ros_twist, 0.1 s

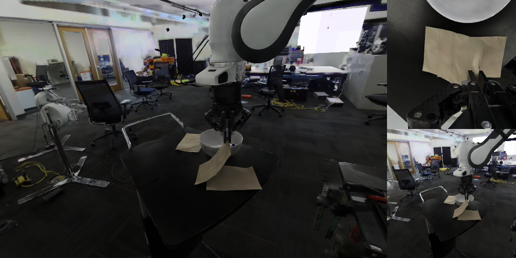R 548 -17 145, -2 0 -100, -92 -40 2, 8. Camera 417 452 401, 41 -81 -42, -90 -44 -5

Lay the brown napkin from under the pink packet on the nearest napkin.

twist: {linear: {x: -0.112, y: -0.051, z: -0.164}, angular: {x: 0.00, y: 0.00, z: 0.00}}
gripper: {position: 0.000}
